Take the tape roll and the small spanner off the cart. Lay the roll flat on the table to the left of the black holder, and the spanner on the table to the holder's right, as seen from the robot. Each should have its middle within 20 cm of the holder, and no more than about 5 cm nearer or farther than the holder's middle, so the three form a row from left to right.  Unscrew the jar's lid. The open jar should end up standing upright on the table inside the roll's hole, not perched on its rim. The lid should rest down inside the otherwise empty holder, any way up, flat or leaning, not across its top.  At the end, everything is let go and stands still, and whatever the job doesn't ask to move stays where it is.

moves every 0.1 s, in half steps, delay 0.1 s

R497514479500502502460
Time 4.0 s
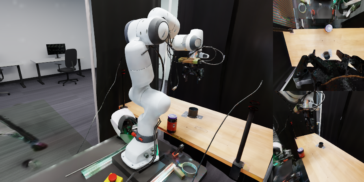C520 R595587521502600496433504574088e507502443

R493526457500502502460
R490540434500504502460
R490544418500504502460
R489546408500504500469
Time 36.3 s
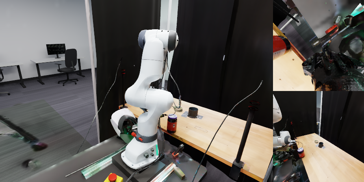C520 R521681514501600491401500489018e527512484

R496500498
hold
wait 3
R498486502
R498472504
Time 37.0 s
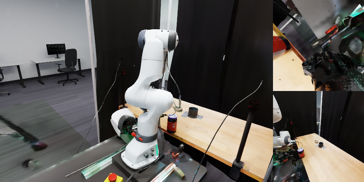C520 R521681514501600491401500489018e526512483

R501436504
R508406501
R514370498498500498490e348438310
R519342492e321450268
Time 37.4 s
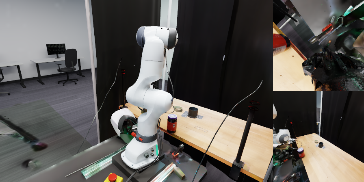C520 R519675516499600491401498490018e522508475

R515318494497498496490e315470239
R506346497e348486278
R500336504504494497490e368510278
R521344513504498497490
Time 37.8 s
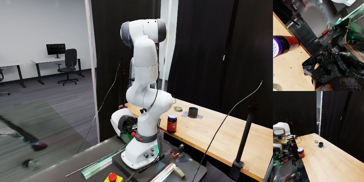C520 R520656515499599487400498491018e504503451

R544350516502502496490
R569386525502508498490
R587424531502510500490
R601456529498512500490
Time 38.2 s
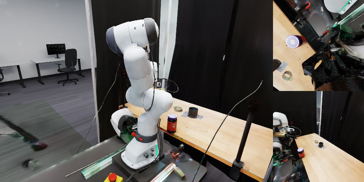C520 R525637517501599490400500492018e493506430

R582478522494510501490
R584490524494510501490
R587496531494510501490
R598500536494510501490
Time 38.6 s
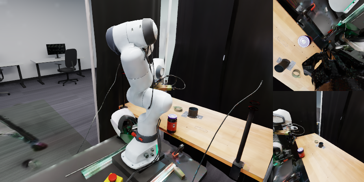C520 R537632519501600491400501498018e492506433

R584502535496508503490
R590504537496508503490
R596506540498510502490
R607506544498510500490
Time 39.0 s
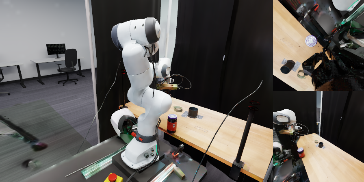C520 R547632521499599490400500503018e497504440

R592508538498508500490
R596510538498508500490
R600510541498510500490
R612510542498512500490
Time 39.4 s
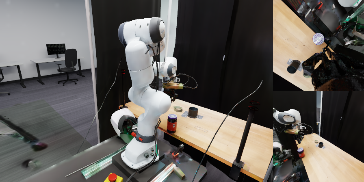C520 R558631524499599490400500507018e503502447

R596512538498510500490
R600514537498510500490
R604514537498512500490
R614514540498514500490
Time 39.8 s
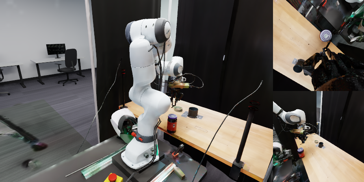C520 R569631528498600490401499512018e511502453

R597514534498512500490
R601516533496512500490
R605516533496514498490
R615514534496516498490
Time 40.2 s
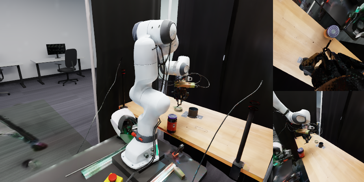C520 R581631532497600492401499516018e519503458

R597516528494514499490
R600518526494514499490
R603518527494514501490
R613516528494516499490
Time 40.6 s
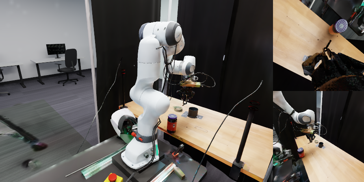C520 R592631535498600493402499521018e526505462

R598516520494514499490
R600518520492516501490
R604520521492516501490
R616520524492516499490
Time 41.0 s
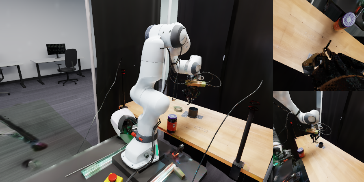C520 R603630539497600494403499526018e534507466

R598522520492514499490
R602524519492516499490
R606524521492516501490
R616522522492518499490
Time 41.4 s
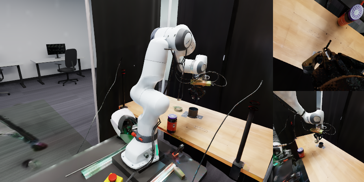C520 R614630542497600494405499531018e541511470

R601522516492514499490
R605526517492516499490
R609528517492516499490
R619528519492518499490
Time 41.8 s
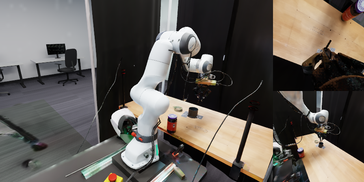C520 R626629546496600495407498536018e549515474

R601528515492514499490
R601546513492514499490
R603560515492516499490
R601566513492516499490
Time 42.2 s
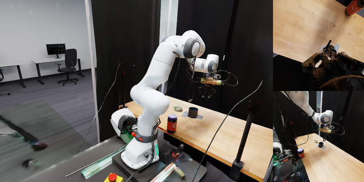C520 R637630549496600495408498540018e556521477

R590586509492514499490
R576604505490512499490
R559596499490510499490
R547604498492508499490
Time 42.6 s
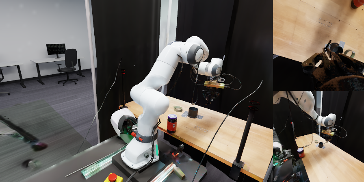C520 R645638551494600495410497544018e563529481

R541608497492508497490
R539594495493506495490
R537604494493506493490
R535610494495506493490
